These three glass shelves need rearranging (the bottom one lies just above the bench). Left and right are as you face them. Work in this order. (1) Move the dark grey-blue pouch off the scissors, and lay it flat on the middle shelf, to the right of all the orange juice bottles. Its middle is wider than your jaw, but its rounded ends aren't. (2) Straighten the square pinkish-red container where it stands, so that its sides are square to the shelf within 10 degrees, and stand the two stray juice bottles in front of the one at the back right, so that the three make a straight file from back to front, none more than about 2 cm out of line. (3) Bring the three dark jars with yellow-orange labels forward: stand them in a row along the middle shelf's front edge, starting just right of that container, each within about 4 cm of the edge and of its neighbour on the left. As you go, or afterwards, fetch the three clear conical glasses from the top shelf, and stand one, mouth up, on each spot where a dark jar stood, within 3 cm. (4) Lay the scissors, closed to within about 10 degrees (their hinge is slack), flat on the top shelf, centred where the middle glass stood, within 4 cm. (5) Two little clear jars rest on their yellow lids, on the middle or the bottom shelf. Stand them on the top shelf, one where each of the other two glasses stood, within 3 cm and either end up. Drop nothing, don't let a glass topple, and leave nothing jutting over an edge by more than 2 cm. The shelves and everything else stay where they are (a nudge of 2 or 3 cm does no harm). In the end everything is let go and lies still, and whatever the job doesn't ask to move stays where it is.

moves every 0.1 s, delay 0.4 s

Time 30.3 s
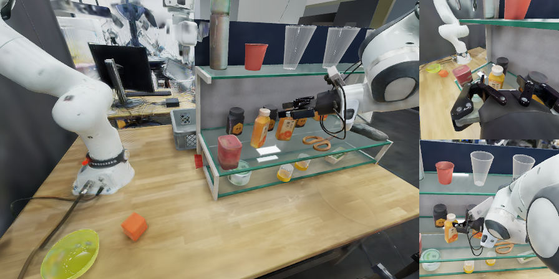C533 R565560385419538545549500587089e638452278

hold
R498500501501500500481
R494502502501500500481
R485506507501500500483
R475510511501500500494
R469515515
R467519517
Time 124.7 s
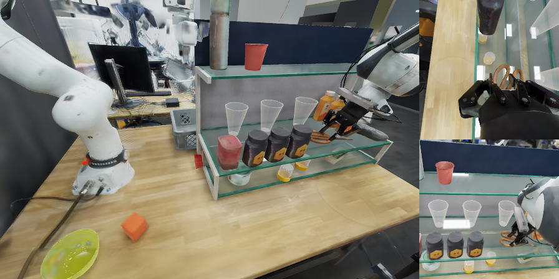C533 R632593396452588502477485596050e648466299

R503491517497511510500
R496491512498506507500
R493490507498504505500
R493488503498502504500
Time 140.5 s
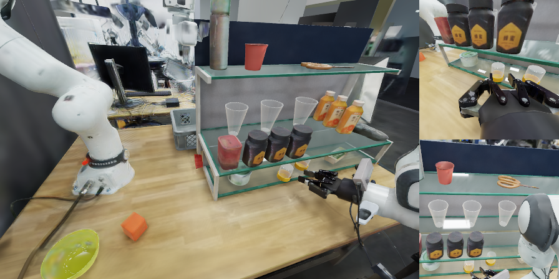C533 R594615359435526571574500567048e642478309

R496500504
R497500503
R498501501
hold
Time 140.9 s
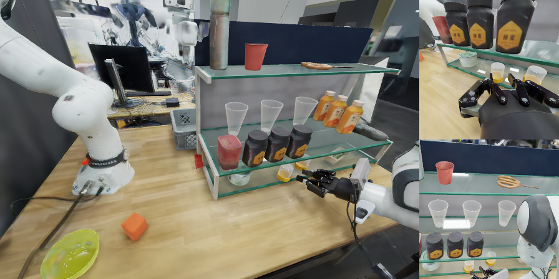C533 R593615361435526572574499567048e642479309

hold
hold
hold
hold
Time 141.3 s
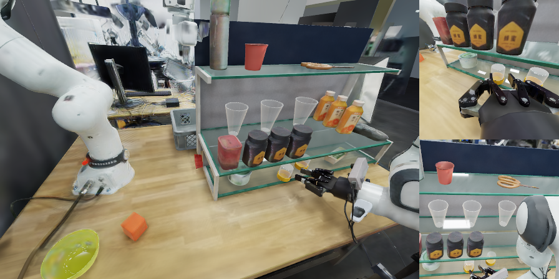C533 R592615362434524571574499568048e642480310

hold
hold
hold
R498500503500500501524
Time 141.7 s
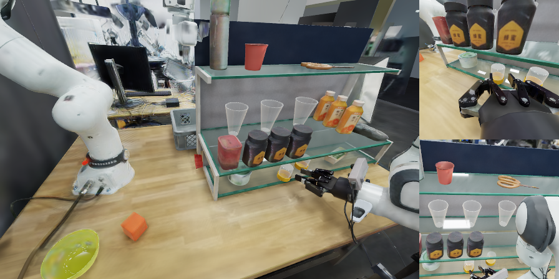C533 R592616362435524572574499568048e641480310

R496501506500500501524
R488504515499500501521
R482508522499500501512
R477511525e500513508
R474514526e502516509
R478514522
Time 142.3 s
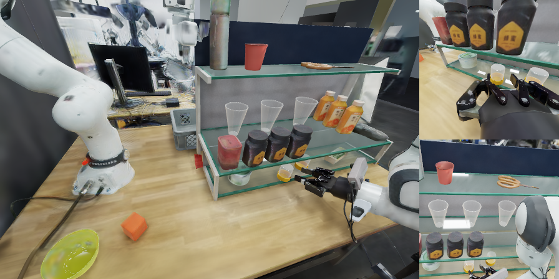C533 R592615362434524572574499568060e641480310

R485512519
R493510512
R498508507
R500506504
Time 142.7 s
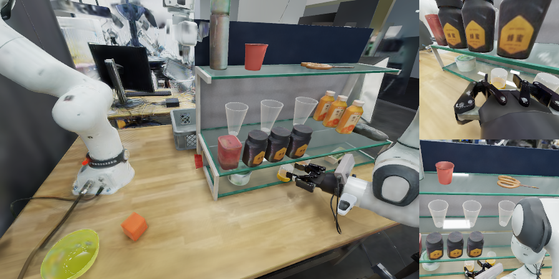C533 R585616369434523571573499568072e639483311

R501504502
R501502502
R501501502
hold
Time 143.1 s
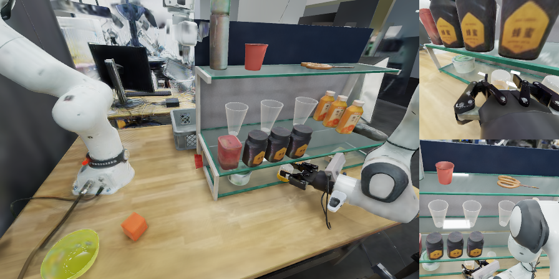C533 R582618372434523571573499568072e639485312

hold
hold
hold
hold
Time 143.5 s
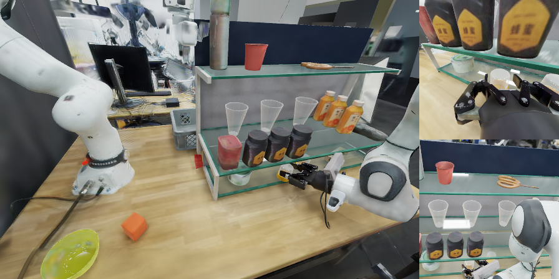C533 R582619373434524572574500568072e640485313

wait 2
R500500499500500499460
R500500499500500499460
R499500499500500499460
R499499500500500500460
R500495500501500500460e510497500
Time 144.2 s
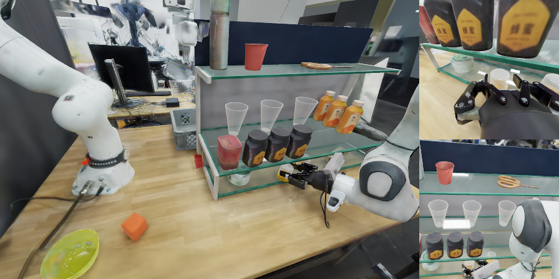C533 R582619373434524572574500567071e640486313

R500491500501500500460e512493498
R503488492501500500460
R507487483
R513490465500498499490
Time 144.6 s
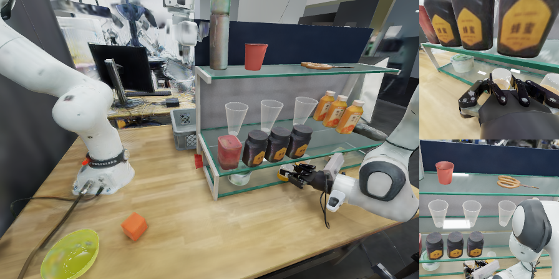C533 R582619373434524571574501568049e641485313

R517492450501497500490
R519486445501496501490e521485493
R520481444502496501490e523482491
R520463454502496501490
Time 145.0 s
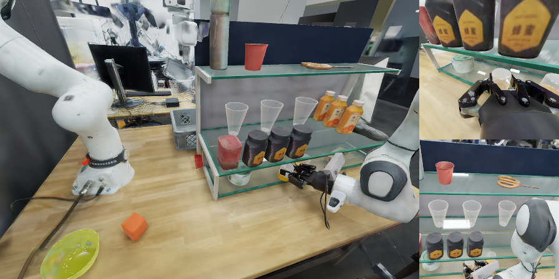C533 R582619371435525572574500567049e643485313

R516445463502495501490
R511419477502494501490
R507400486502492501490
R504389494501491501490
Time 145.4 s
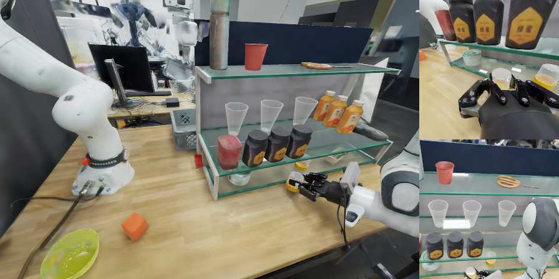C533 R586619359434526570573500569050e646484313

R504384499501491501490
R504384502500491500490
R504387504500491500490
R503390507500491500490
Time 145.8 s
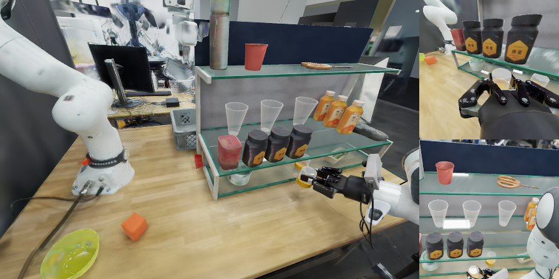C533 R590606353431525568570500571050e650471304

R501394509500491501490
R499399514499491501490
R497403521499491501490
R495408532499491500490
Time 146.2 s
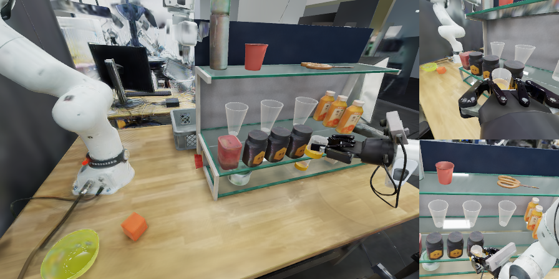C533 R589572358425524561563499578050e647449272

R494413541498491500490
R492423553498492501490
R490432563498492501490
R487450575497492501490
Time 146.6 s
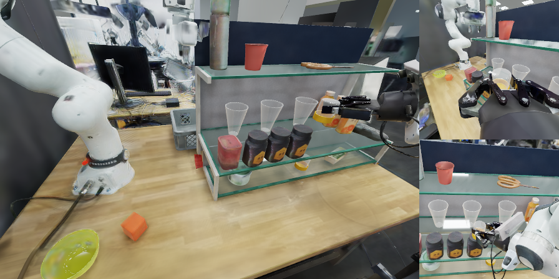C533 R588543365419524554555498583050e645443248

R484465586497492501490
R482484593496493501490
R481497598496493501490
R482508590497494501490
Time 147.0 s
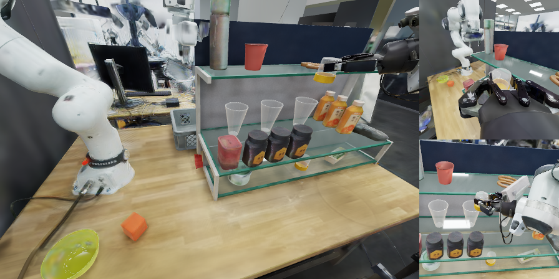C533 R586517379415523548549497587050e646443247

R482514580497495501490
R485520559497496501490
R487523540498497501490
R491521523498497500490
